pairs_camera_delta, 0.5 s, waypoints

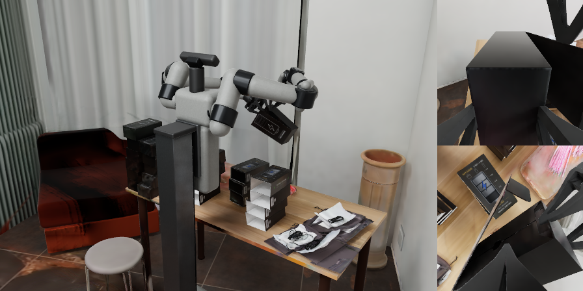R 247 -173 1904, -33 77 54, -8 -59 80, 0. L 231 -164 1995, 66 67 -35, -63 24 -73, 52. Camera 969, 0 -94 -34

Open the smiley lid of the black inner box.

R: position x=-25 y=+38 z=-13 rotation rx=-0.3 ry=-0.3 rz=+0.1 | L: position x=+0 y=+0 z=+0 grip=-7
